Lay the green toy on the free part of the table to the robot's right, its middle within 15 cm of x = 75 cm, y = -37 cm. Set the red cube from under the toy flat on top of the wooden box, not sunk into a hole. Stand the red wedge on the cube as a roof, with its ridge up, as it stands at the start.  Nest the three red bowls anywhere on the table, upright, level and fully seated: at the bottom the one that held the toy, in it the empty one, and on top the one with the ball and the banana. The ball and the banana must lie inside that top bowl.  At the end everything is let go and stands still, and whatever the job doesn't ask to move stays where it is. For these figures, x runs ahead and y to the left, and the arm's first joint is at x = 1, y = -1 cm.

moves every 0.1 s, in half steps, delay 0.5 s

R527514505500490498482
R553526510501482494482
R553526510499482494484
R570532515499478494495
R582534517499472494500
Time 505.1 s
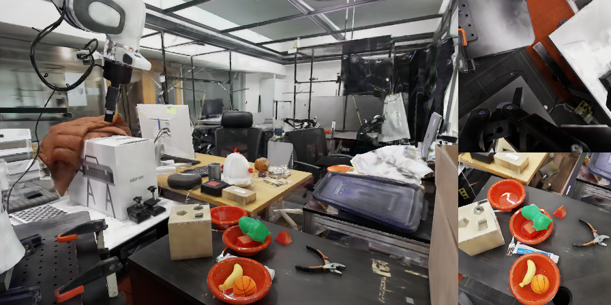C512 R406513436466594508468481593087e367408337

R597538520499468492500
R578530516499476494500
R580534518499474494500
R586536517499470494500
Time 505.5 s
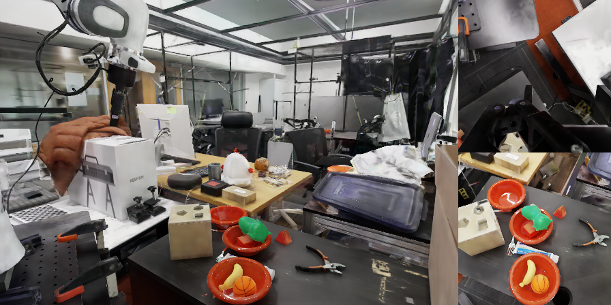C512 R412517437468595505459481589070e371407341

R596540518501466492500
R578530516501474494500
R580534516499474494500
R584536515499470492500
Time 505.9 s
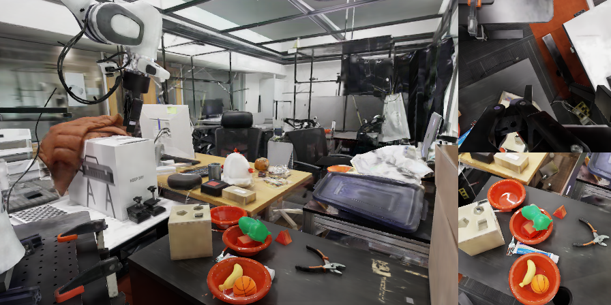C512 R422522438471596502448483584070e378406348

R596540518501466490500
R578532516501474492500
R580536516501474492500
R586538515499470492500
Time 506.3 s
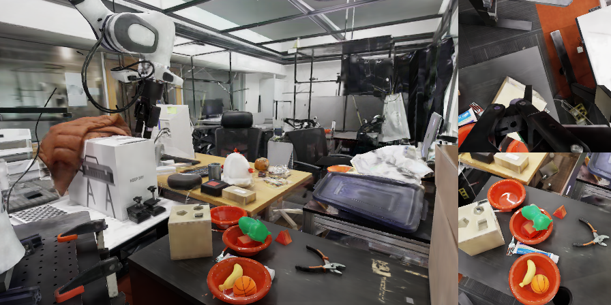C512 R431527439474596499438484577070e385406354

R596542516501466490500
R578534514499474494500
R580538514499474494500
R586540515501470492500
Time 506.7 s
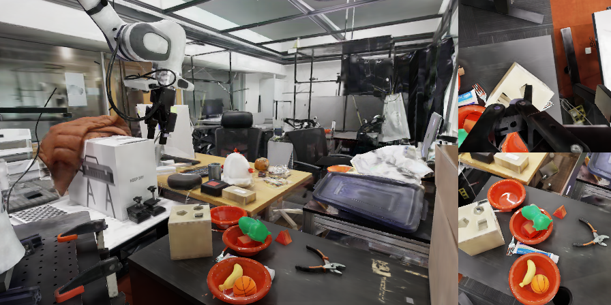C512 R441532441478597496428486568070e392408361

R596544518501466490500
R578534514501474492500
R580538516501474492500
R586540515501470490500
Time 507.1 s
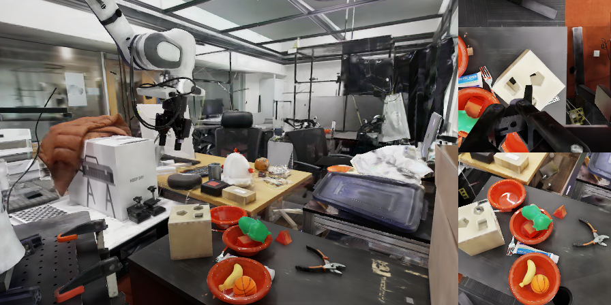C512 R452538442483598493418489556070e400410367

R594544516501466490500
R578536514499474492500
R580540514499472492500
R586544515501470490500
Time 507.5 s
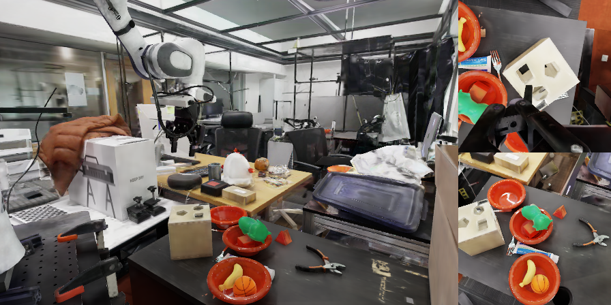C512 R461544444487599492412492547070e406413371

R594548518501466490500
R576538514501474492500
R580542514501472492500
R584546515501470490500
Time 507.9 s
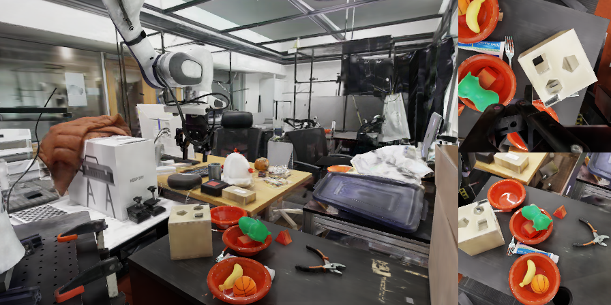C512 R471550445492599491406495535070e412417375

R592550516501466490500
R576540514501474492500
R578546514501472492500
R582550515501470490500
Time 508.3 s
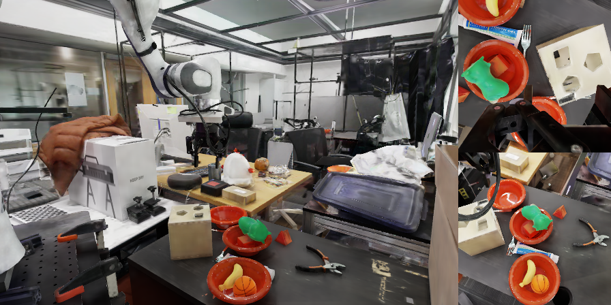C512 R480556446497599490402499522070e418422379

R590556517501466488500
R574544512501474490500
R574550512501472490500
R576554514501470490500
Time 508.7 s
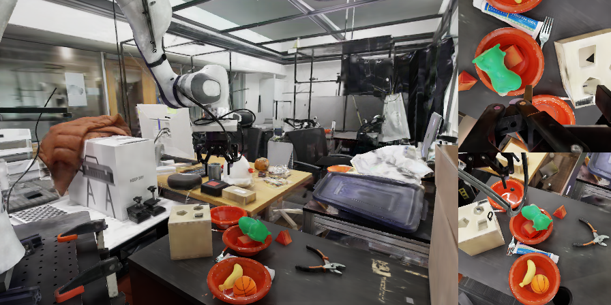C512 R490563448501600491400502509070e424427383

R584560515501466490500
R570548513501474492500
R568556513501472490500
R564556511501472490500
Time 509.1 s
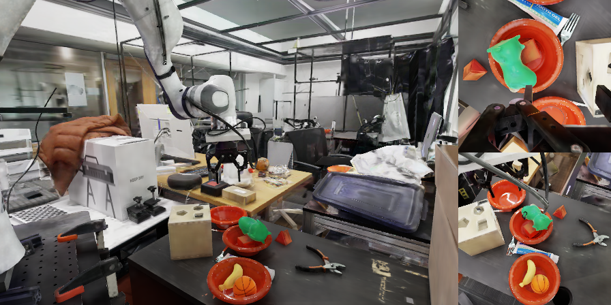C512 R499571449507599492400507494070e430434386

R562556512501472490500
R555552510503474492500
R547538509503480492500
R541532508501484492500
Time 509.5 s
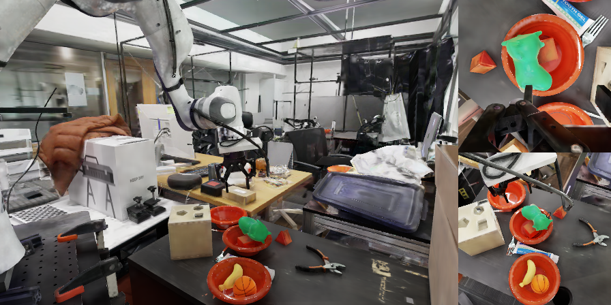C512 R507579450511599493402510481070e435441388

R533526507501486494500
R529522505501486494500
R527520505501488494500
R526520501501488494500
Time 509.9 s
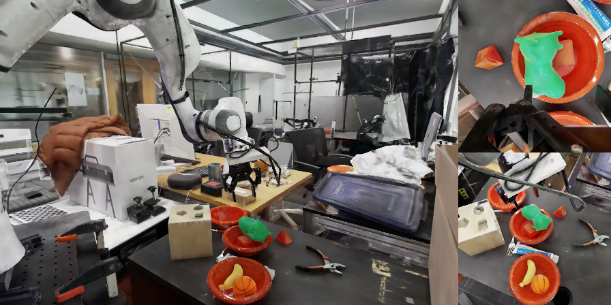C512 R512587450515599495405513471070e439447390

R524518501501490494500
R524518501501490494500
R524516501501490494500
R523510504500492496500
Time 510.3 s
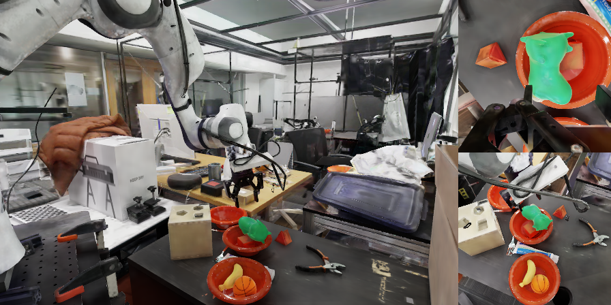C512 R513591450516599496407514467070e441450391

R521504504500494496500
R521498504502494496500
R519496504500494496500
R518496502500494496500
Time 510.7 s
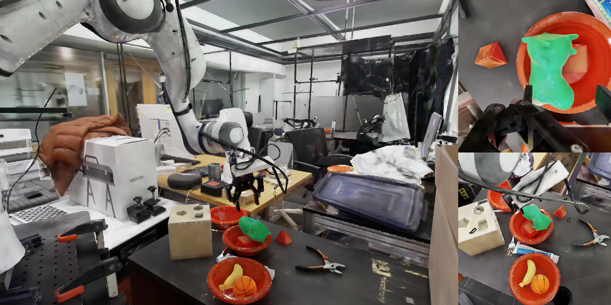C512 R514594450517598497408515464070e442452391

R518496502500496496500
R514498501
R510500501
R506502499
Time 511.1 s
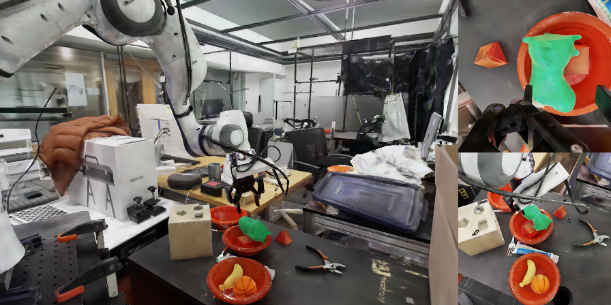C512 R515594450518598497408515463070e442453391

hold
hold
hold
hold
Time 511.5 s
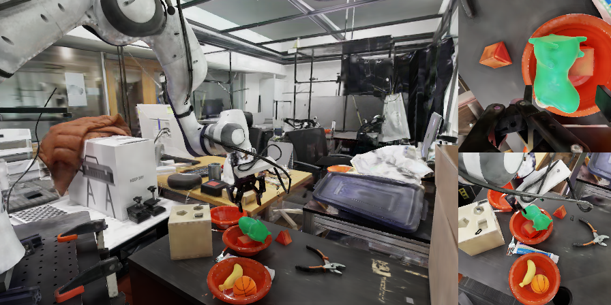C512 R517594450519598497409516462070e442453391

hold
R509526509502496500500
R522552516502490500500
R524560518500490500500
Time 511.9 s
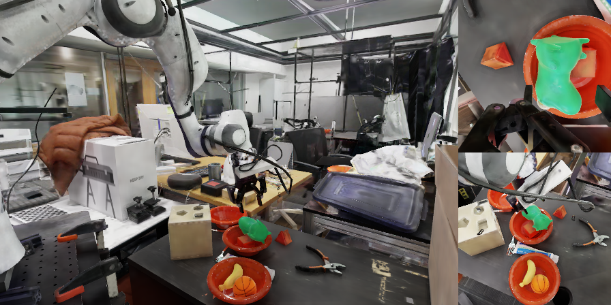C512 R517594451519598497409517462070e443455391

R519574512500494500500
R513578507
R509558505
R510552503
R510546501
R510534503
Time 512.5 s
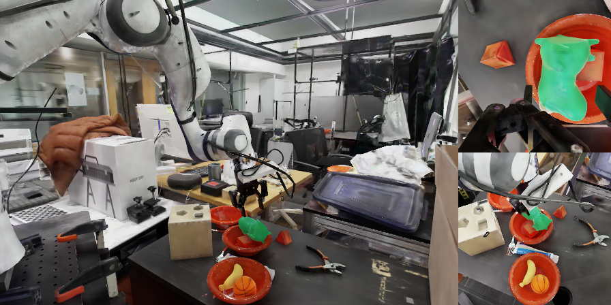C512 R519602451519598498411517458070e445461392

R508532501
R506530501
R506526499
R504522500
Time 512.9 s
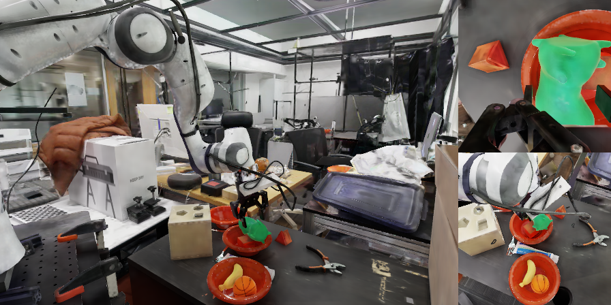C512 R519610451519598498411516458070e446467394

R504520498
R502514500
R500510498
R496504496
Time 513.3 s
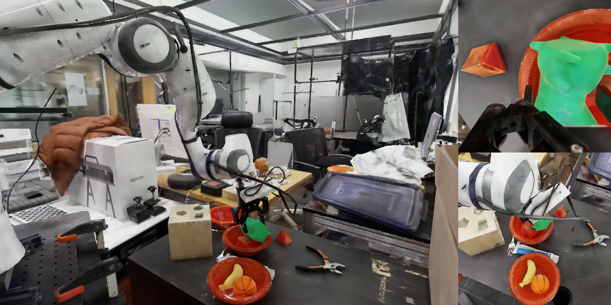C512 R520615451519598498411516458070e447471394

R498500498
hold
R500498500
hold
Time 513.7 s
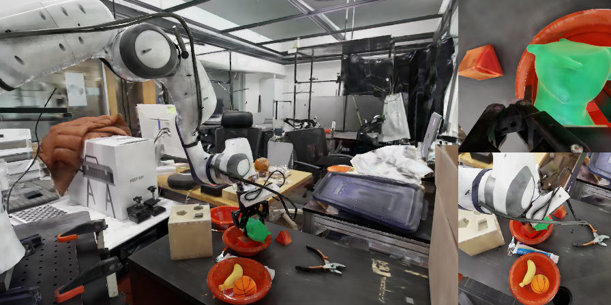C512 R520617450519598498411517458070e448473394

R502498502500500500460
R504498504500500500460
R504498504500500500460
R502500502500500500460
R500502500500500502460
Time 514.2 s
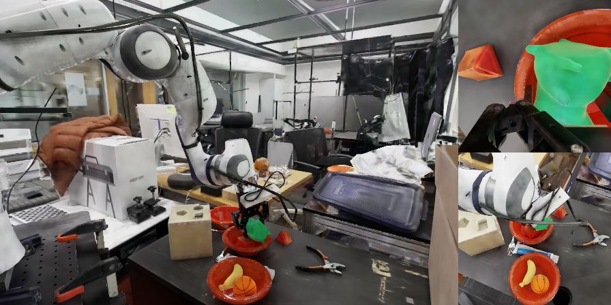C512 R520618450519598498411517458070e448474394

R500502500500500502460
R491476495500500502460
R483450488
R485426488500504500490
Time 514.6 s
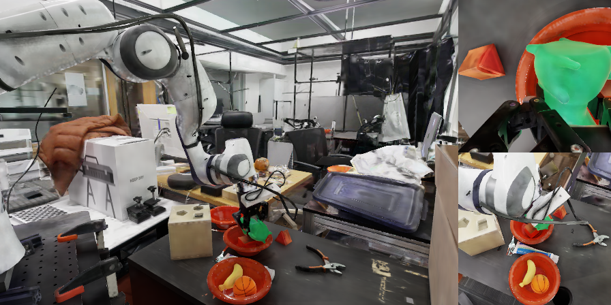C512 R520617451520598499411517458048e448474394

R487406487
R505406467502518496490
R518418444501530492490
R514442442499530494490
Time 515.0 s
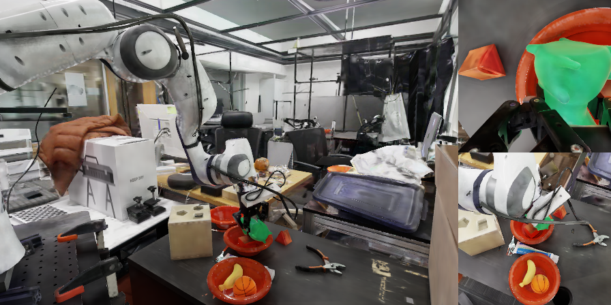C512 R521616451520598499411518458048e447472394

R519458432501534490490
R525468431503538488490
R522474437503538488490
R527474433505540487490
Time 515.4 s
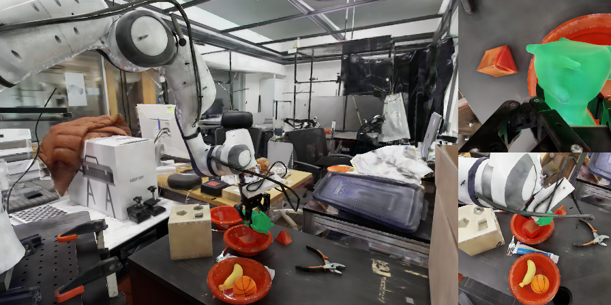C512 R525606448523597498409521463048e447466393

R529474431504542485490
R525474437505540487490
R527478433505542487490
R529482431507544487490
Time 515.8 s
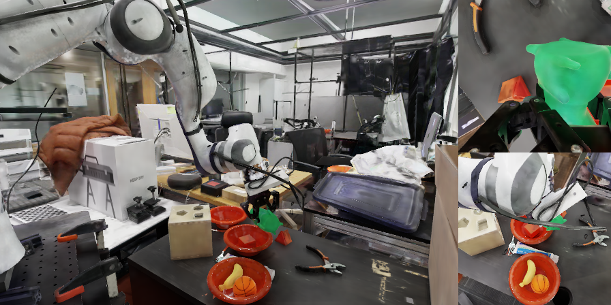C512 R532603438528596495406526477048e446463392

R525484437507540487490
R529490433506542485490
R533496430506544483490
R530498439506540485490
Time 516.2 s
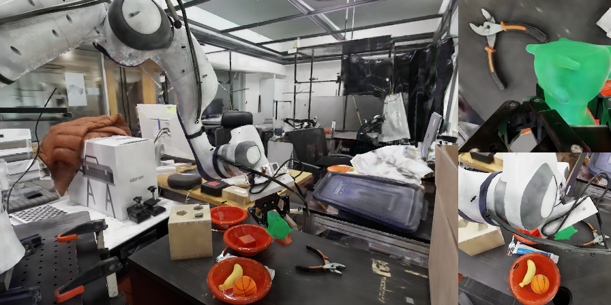C512 R538602427534594491406533494048e446463392

R533500436506540485490
R537502432506542483490
R538500440506540483490
R542504439506542481490
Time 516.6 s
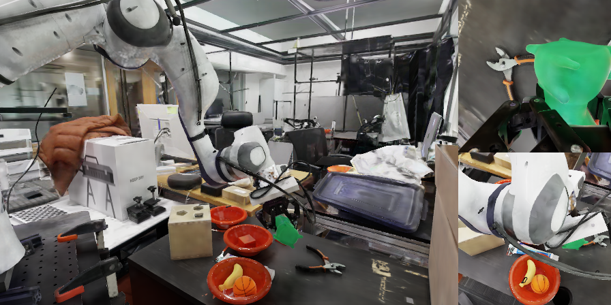C512 R543601418537592486408539509048e446463393

R548508439508544481490
R544508445506538481490
R548514443506540481490
R550518438506542479490
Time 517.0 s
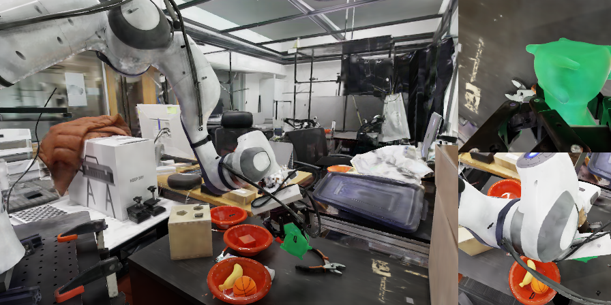C512 R549603406540590481414544525048e446467394

R547516447506538481490
R547528449506540481490
R547534453506540481490
R544536457506538481490
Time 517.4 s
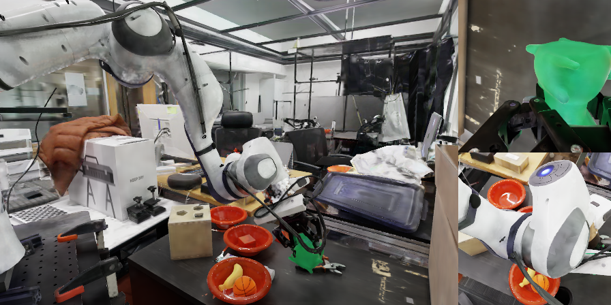C512 R554605396542587475422549540048e447472395

R531540471504532485490
R522540482503526488490
R515534492503522490490
R514522497501518492490
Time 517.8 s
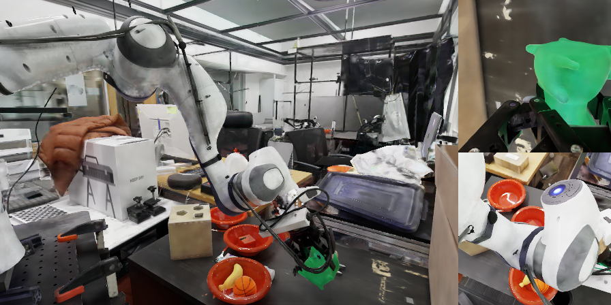C512 R560611386544584469436554555048e448481395

R510514499501514494490
R508506499501512494490
R506504497502512496490
R506504495500512496490
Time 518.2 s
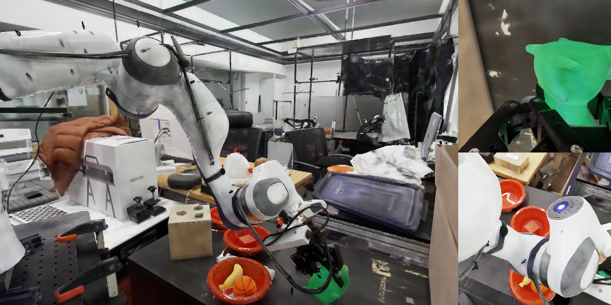C512 R562618383544583466443556560048e449489395

R506504495500510496490
R506506495500510496490
R506502497502510496490
R506496497502510496490
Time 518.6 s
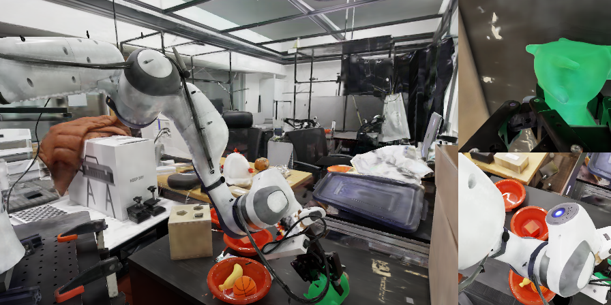C512 R562622383545582465445556562048e449494395

R508490497502510496490
R510486497502510496490
R510486497502510496490
R508486497502510496490
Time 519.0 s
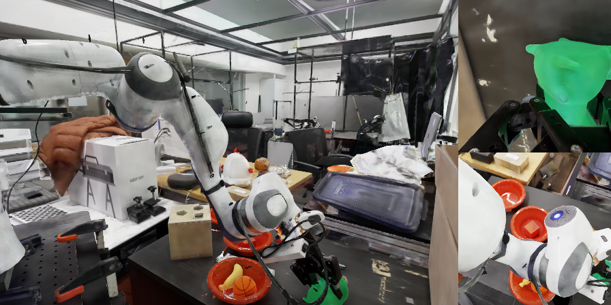C512 R561625383545582465445556561048e448496395

R506488497500508496490
R502492500500506498490
hold
hold
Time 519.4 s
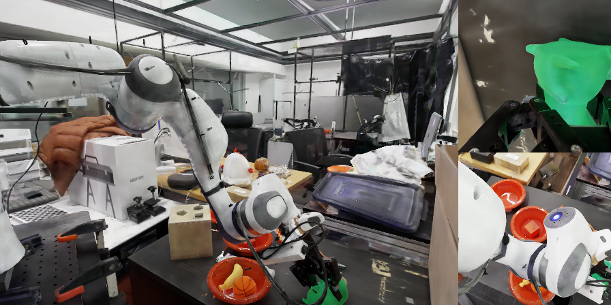C512 R562625383545582465445556562048e448496395

hold
hold
hold
hold
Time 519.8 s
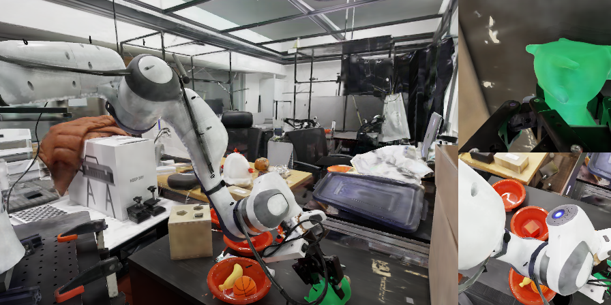C512 R562623383545582464449557564048e448496395

hold
hold
R500500500500500500531
R500500500500500500531
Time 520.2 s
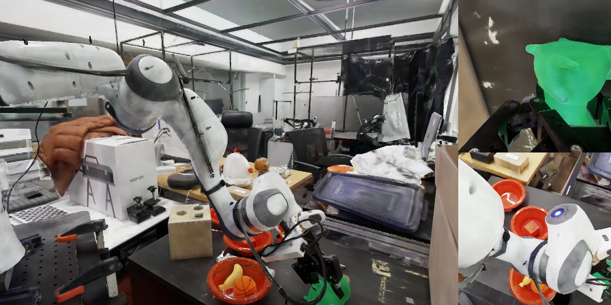C512 R562623382545582463449557564048e448496395

R500500500500500500531
R500500500500500500522
R500500500500500500513
hold
hold
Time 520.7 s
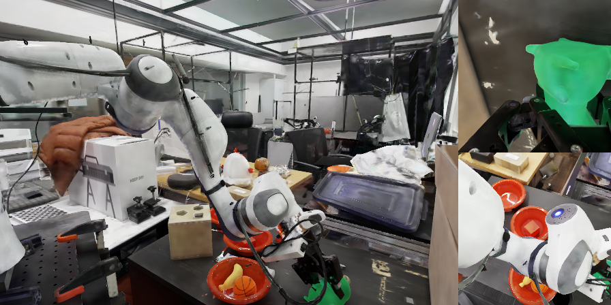C512 R562623382545582463449557564055e448496395

hold
hold
hold
hold
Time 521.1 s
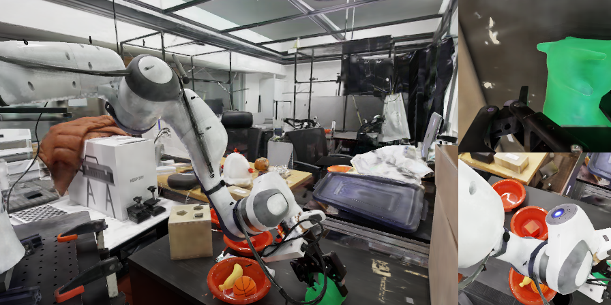C512 R562623382545582463449557564078e447496396

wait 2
R477478509
R453456515
R431422535507504507500
R413392551513508513500
R401378569522512520495
R388378580527514525495
R404414559521508524500
R408434558517506524500
R414452557516504522500
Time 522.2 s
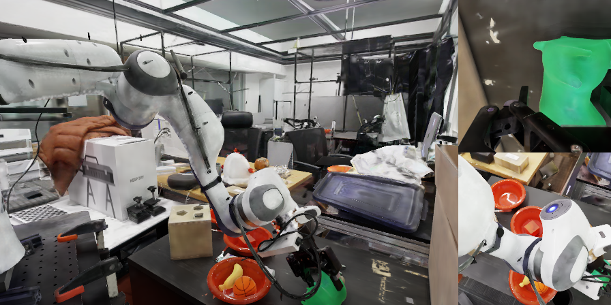C512 R559617386544582463449557565078e445489399

R414460565516504522500
R431468550514500519500
R433470553514500517500
R434472559514502519500
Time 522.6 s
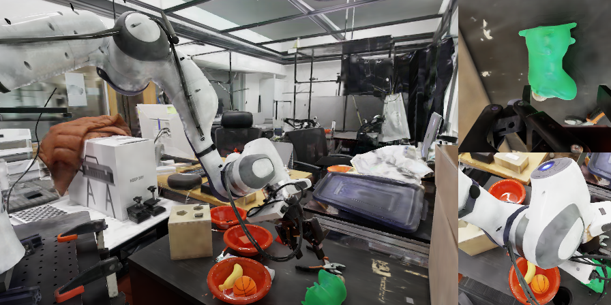C512 R550602397536588469451546574073e442471401

R427474572516504520500
R442476558514502517500
R442480560514502517500
R440486563516502516500
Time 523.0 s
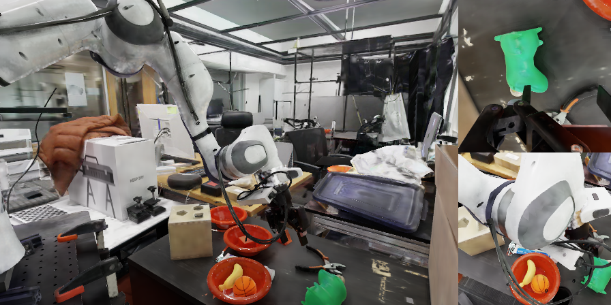C512 R541599406528592474451537579073e439462400

R435490573518504518500
R448490560514502515500
R450494562514502515500
R453500567516504514500
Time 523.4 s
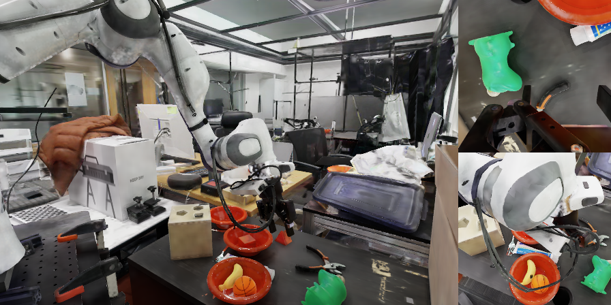C512 R534597416521595479452529583073e438458400

R450506580518506516500
R461504565515504512500
R463512564513506513500
R466520562513506513500
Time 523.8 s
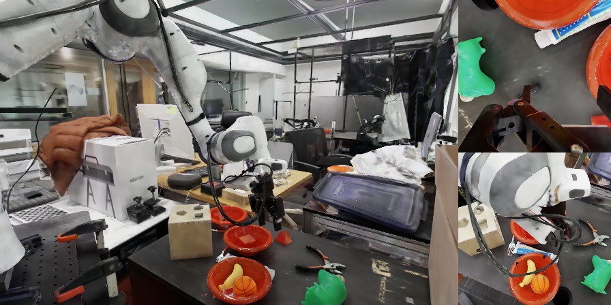C512 R526598425515598484452521585073e437457400

R466526562513506513500
R474528557513506511500
R482524542511506509500
R487524528509504507500
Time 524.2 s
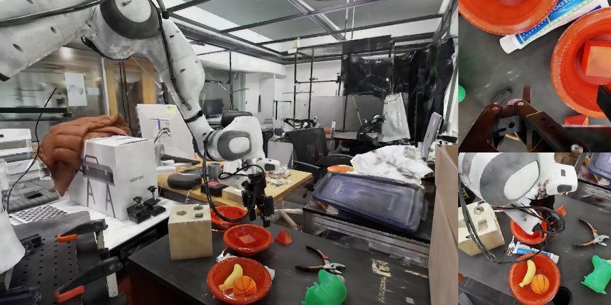C512 R520599434509599490453513587073e437457400

R488522517507504505500
R487520513507502505500
R489518513506502503500
R492516515508502503500
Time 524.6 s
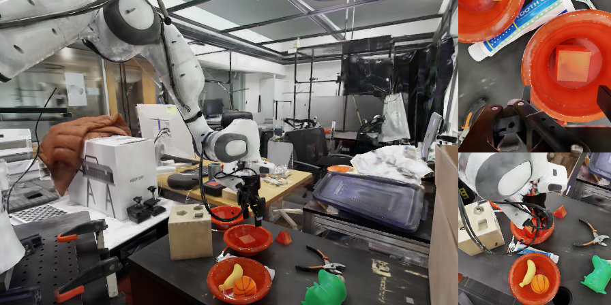C512 R515603442504600495455507589073e438459400

R494516515508502503500
R494516515508500501500
R496514515508500501500
R499510514508500499500
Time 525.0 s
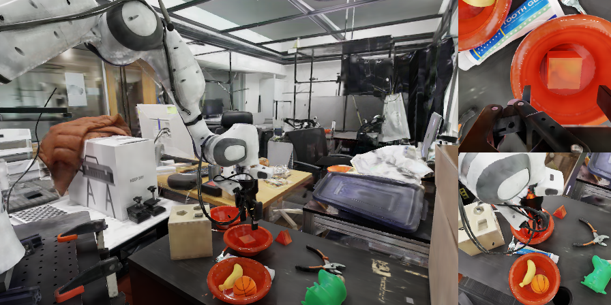C512 R512607442501600496457504590073e439461400

R503504514508500499500
R505500513506498499500
R505498513506498497500
R505498513506498497500
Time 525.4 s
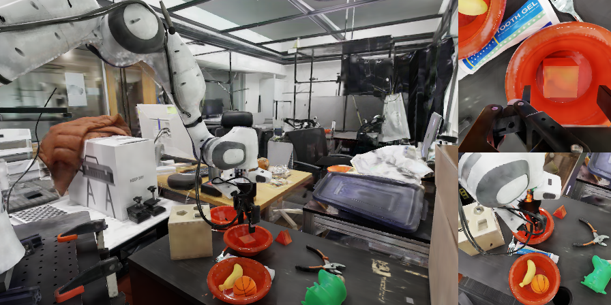C512 R510609443499600497458503591073e440462400

R505500510
R503500506
hold
hold
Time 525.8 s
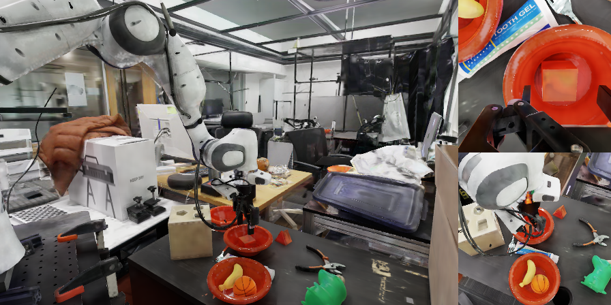C512 R510610443499600498458502591073e440463400

hold
hold
hold
R510522503500496500500
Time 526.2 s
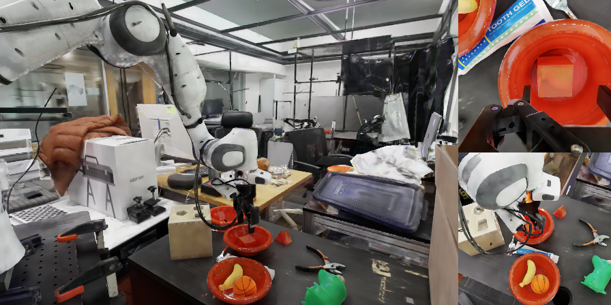C512 R511610445500600500458500591073e440463399

R521544508500494500500
R521542508
R514552502
R508552501
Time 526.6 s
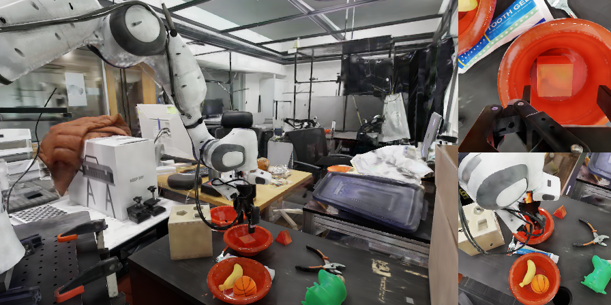C512 R511610445500600500458500591073e441464399

R506540501
R504536502
R502530500
R502526500
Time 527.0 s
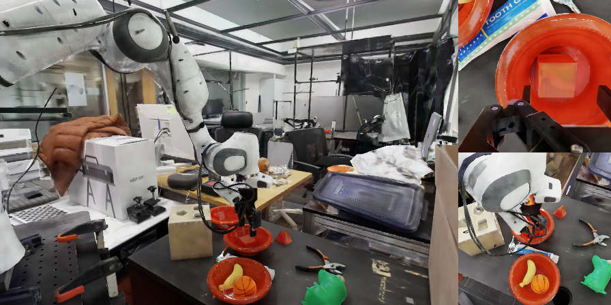C512 R512615445500600500456500590073e442468399

R500522500
R500520498
R500516500
R500510498
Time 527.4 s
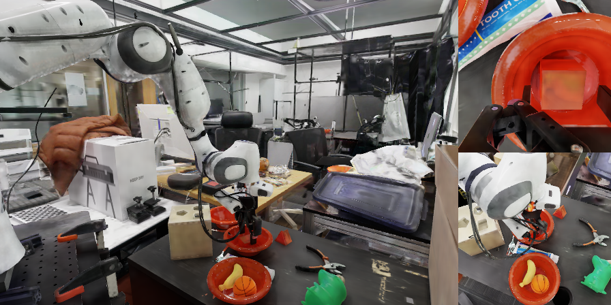C512 R512621445500600500455500590073e443473400

R498504496
R500500498
hold
R502498502500498500460
